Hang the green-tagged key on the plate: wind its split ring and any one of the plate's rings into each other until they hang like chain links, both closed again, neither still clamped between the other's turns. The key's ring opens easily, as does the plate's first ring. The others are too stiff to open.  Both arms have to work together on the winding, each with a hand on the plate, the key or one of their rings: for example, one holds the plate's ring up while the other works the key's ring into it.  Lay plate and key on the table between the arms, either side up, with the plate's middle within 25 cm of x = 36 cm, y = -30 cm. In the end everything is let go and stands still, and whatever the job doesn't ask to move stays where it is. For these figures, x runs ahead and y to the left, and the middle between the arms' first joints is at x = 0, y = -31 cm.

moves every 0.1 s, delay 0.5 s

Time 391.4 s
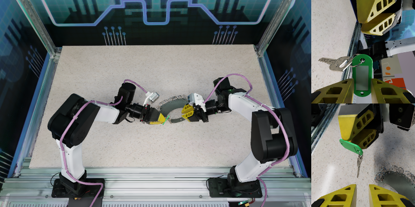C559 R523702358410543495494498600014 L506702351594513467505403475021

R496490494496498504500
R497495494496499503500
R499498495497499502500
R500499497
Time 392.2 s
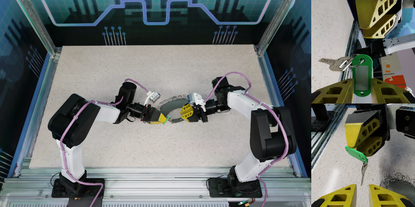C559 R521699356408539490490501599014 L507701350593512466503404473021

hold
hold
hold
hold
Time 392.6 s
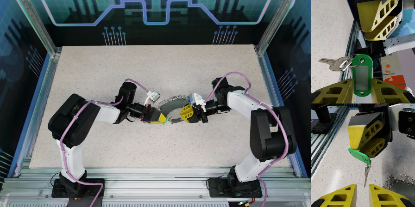C559 R521699355408538489489502599014 L507701350593512466503404473021

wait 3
L499502500
L499502499
R495502501500505503500 L499502499
R489504501500509506500 L499502499
R485505498499512509500
R484498500501512511500
R486490508504511511500
R488487511505508509500
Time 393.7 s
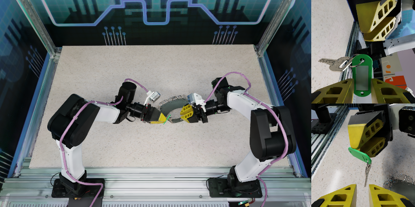C559 R521699356408538490490502599014 L507701350593512466503404473021

R490486509505505506500
R491488505504503504500
R493493501503502502500
R494498499502502501500
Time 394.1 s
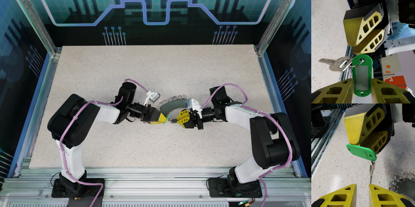C559 R517704353406533497499506600014 L507701350593512466503404473021

R495501499
R497502499501503500500
R499503500501503499500
R501504500501503499500
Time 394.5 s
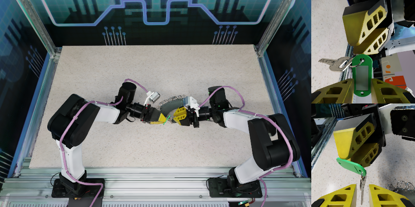C559 R514702356404528501503504600014 L507701350593512466503404473021

R502505500501503499500
R502505499501503499500
R502505499501503499500
R501504500
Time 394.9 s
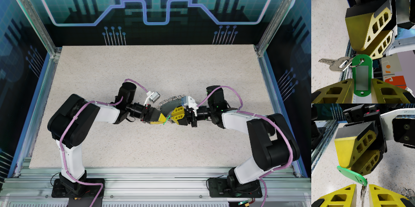C559 R512701356403526501502503600014 L507701350593512466503404473021

hold
R500498501
hold
R500498499
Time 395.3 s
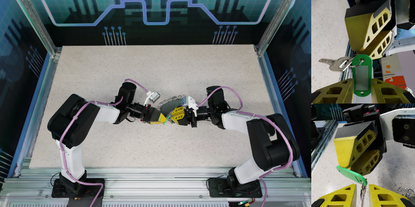C559 R512701356403526502502503600014 L507701350593512466503404473021

R500498499
R500497499
R500498499
hold
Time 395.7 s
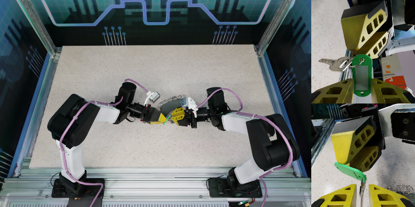C559 R512702356404527504505503600014 L507701350593512466503404473021

hold
hold
hold
R499501499
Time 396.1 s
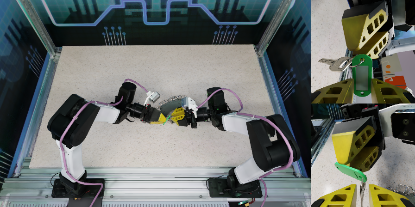C559 R512702356404527504505502600014 L507701350593512466503404473021

R498502499
R498502500
hold
R500501502
R500501502
R500501502
R500502502
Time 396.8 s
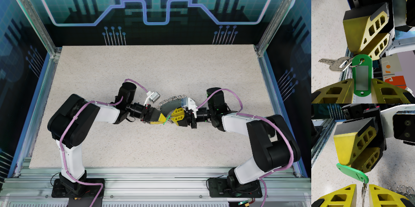C559 R512702355404527503504502600014 L507701350593512466503404473021

R500502501
R500502501
R500502501
R500502500
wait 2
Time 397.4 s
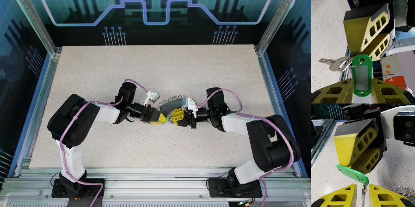C559 R512702355404526504504501600014 L507701350593512466503404473021

hold
R501503501
R501504501
R501502501499500500486
R501500501500500500486
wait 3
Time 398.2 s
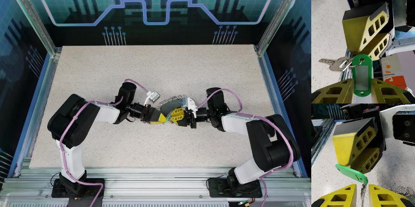C559 R512702356404527504504502600014 L507701350593512466503404473021

hold
hold
hold
hold
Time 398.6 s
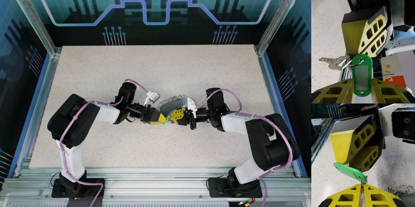C559 R512703356404527504505502600004 L507701350593512466503404473021

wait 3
R499499499500499500514
R499499499500499500508
R500499499500499500505
R500498501
R499498502
R499497502
R499498502
R500497501
R499496501
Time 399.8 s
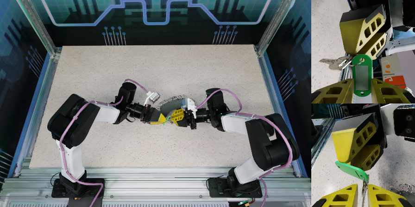C559 R512703355404528503504504600012 L507701350593512466503404473021

R499496501
R500496500
R500497500
R500498500
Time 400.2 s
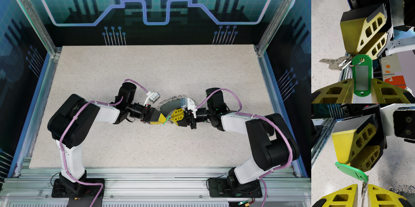C559 R512703355404527503504503600012 L507701350593512466503404473021

R500497500
R500497500
R500497500
R500497500
R500497500
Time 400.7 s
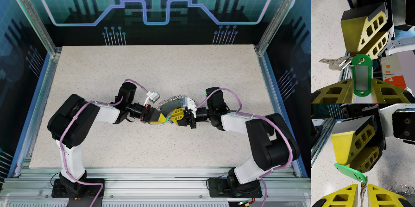C559 R512703356404527503504503600012 L507701350593512466503404473021

R500498500
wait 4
R501500500500500492500
R501500500499500484500
R501500500500501485500
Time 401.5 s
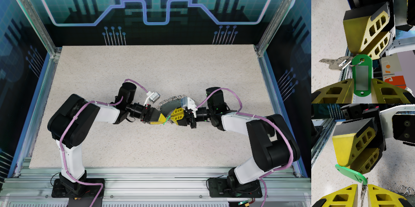C559 R512702356404527503504502600012 L507701350593513466503404473021

R502507497499501489500
R503512495498500493500
R502511497498500495500
R501508499500500496500
R501506500
R500504501
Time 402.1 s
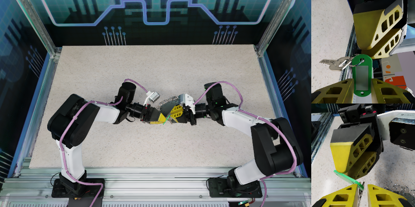C559 R511699357407535504504501600012 L507701350593512466503404473021

R500502501
hold
hold
hold
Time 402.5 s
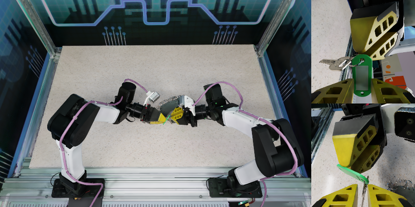C559 R512701355408539503505503600012 L507701350593512466503404473021

hold
hold
hold
R499502500
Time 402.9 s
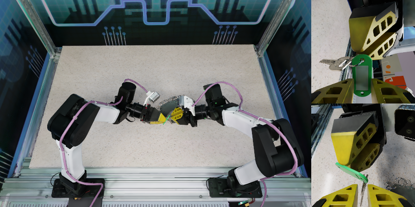C559 R512701356409541504505502600012 L507701350593512466503404473021

R498502500
R498502500
R499502501
R500502501
R500502501
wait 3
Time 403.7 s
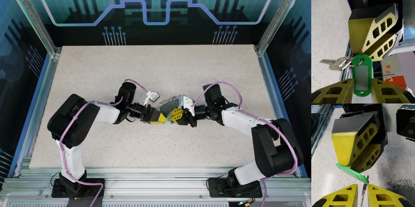C559 R512702355409541503504502600012 L507701350593512466503404473021

hold
hold
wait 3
R500502499498500500489
R500501499499500500489
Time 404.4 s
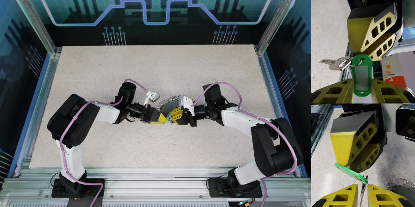C559 R512702356409541503504501600012 L507701350593512466503404473021

R500501498
R500501498
R500501498
R500501498
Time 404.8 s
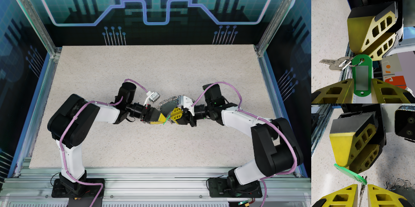C559 R512702356409540504504501600008 L507701350593512466503404473021

R500501498
hold
R500501498
R500501498
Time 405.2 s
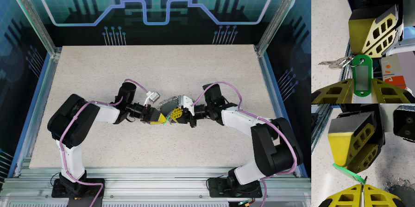C559 R512702356409541504505501600003 L507701350593513466503404474021

R500501498
R500501498
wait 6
L501499500501493500490
L502499499501486500490
L503499499501480500490
R499496501 L504494501501476499490
R499493503 L504491504501482498490
R499493504 L502491506500488498490
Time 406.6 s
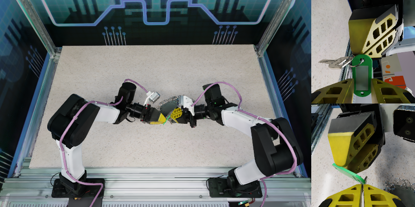C559 R512702356409541504505501600003 L507701350593513466504404474021

R499493504 L500492506500493498490
R499494505 L499492505501495498490
R500494504 L499493505501496498490
R500495503 L499493505502496499490
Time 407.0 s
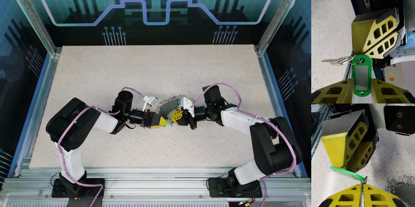C559 R512704355409541502504504600003 L508703348597514482509404474021

R500495503 L499494504502497499490
R500496502 L499495503502497499490
R500498501 L499496502
L499498501
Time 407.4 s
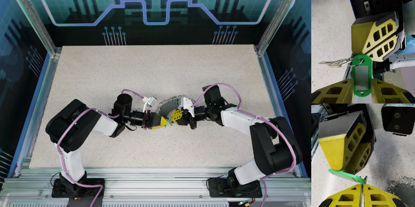C559 R512703355409541502504504600003 L508703348598514486510404475021

hold
hold
hold
hold
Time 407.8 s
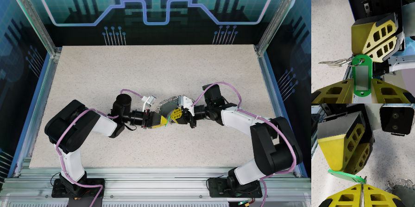C559 R511702356408540503504502600003 L508702349598513488510404475021

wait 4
L500500500500500500516
L500500500500501500516
L500500499500501500511
L500502498
L500502497
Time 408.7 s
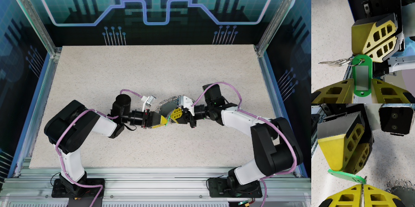C559 R511702356408540503504501600003 L508701349599513489510404474021

L500502498
L500502498
L500502498
L492501501503504502488
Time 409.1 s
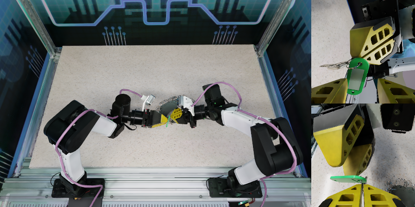C559 R511702356408540503504502600003 L508701350599512491510404473035

L485500504507506503488
R514499498504499494498 L486500511512509504494
R528499496508497488498 L491499517517511504500
R534497496512496483498 L497502517519514505500
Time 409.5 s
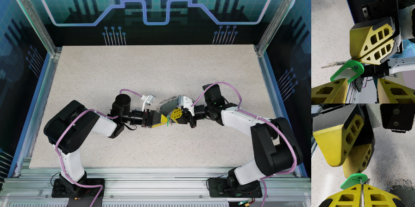C559 R512702356409540503504502600003 L508701350599512491510404473035

R535496498516495481498 L498507515518515507500
R532501494515493479498 L496513513517515508492
R530505492514493478498 L494519512515515509492
R530505493514493477498 L494527510513514510500
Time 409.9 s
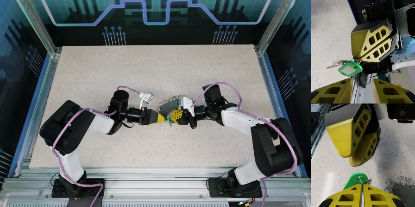C559 R513703355410543502503502600003 L505700353598515488510407464024

R530504494515494477498 L495530509511514511500
R530502496516494477498 L497530509511514511500
R530502497516494477498 L498528512512514511500
R529502498515494477498 L500529514513513511500
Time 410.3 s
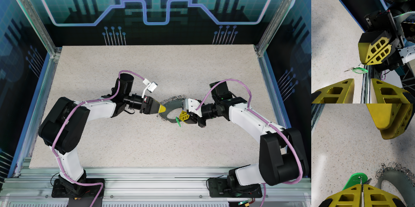C559 R522701354418557506499487599003 L507694361596522482506422438018

R527501498515494477498 L501531515513512512500
R526500499515494477498 L503533514513512512500
R524500498516493477498 L506533513512512512500
R523500498515493477498 L509534512512513512500
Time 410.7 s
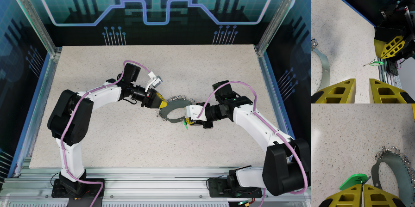C559 R529702352431572511489474596003 L509696368591532475501437422016

R524502497515494477498 L511536510512513512500
R524505497514495476498 L514538506512514513500
R524507496513495475498 L515539503512514513500
R523510495512495475498 L516541501512513513500
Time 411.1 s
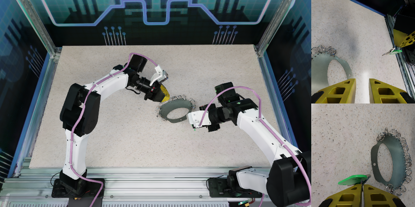C559 R536702350447582520478464591003 L511698377586543475495458410016

R524510496513496475498 L516542500512513513500
R523510496513496475498 L517545497512512513500
R523507498514497475498 L519548495512511513500
R520506501512498478498 L516552489505508511500
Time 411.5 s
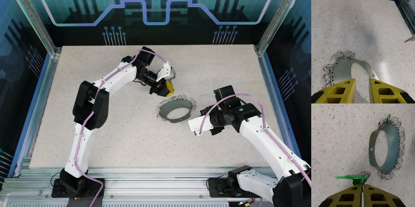C559 R541700349462587531464455582003 L517701385581554477486479403016

R518505502510499481498 L513551488500505509500
R515504504509500484498 L508548489496502508500
R513503504507500487498 L507544493496500506500
R511503504506500490498 L506540494496500505500
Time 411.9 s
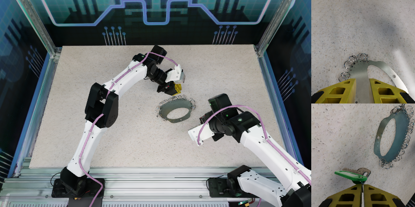C559 R545701347478588541449454573003 L525706389575564480475499403016

R510502504505501491498 L506540493495500505500
R508502503505500492498 L504542491493499506500
R507502503504500493498 L503541490493499506500
R509503502508499488498 L501537491492499506500
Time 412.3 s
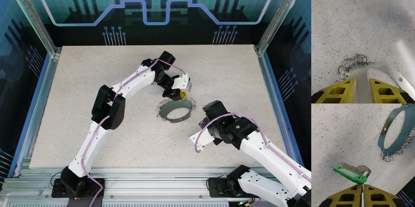C559 R547702346489587548440456567003 L530713386570569480469503405016

R510503501511498483498 L499534491492499506500
R510503500514497479498 L498533492492499506500
R512501503517498478498 L498531492492499505500
R513499506514501484498 L498530492492499505500
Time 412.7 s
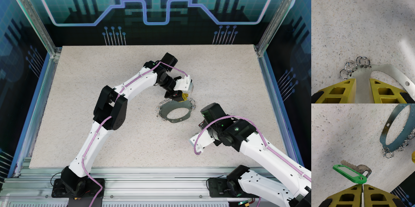C559 R548702346494586551437457565003 L532716386570569481469506405016

R512497508511504490498 L498530492493499505500
R509494510508505495498 L498527492493499505500
R507496508506505497498 L499517494495499503500
R505497507505504498498 L499508496497499502500
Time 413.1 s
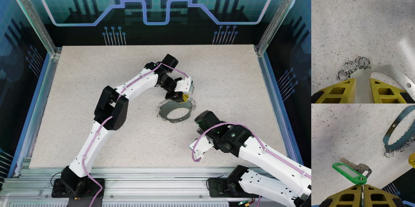C559 R548704343501582557427462556003 L533717386570569481468506405016

R504498506505503498498 L498502498
R503499505504502498498 L498501499
R502500503
hold
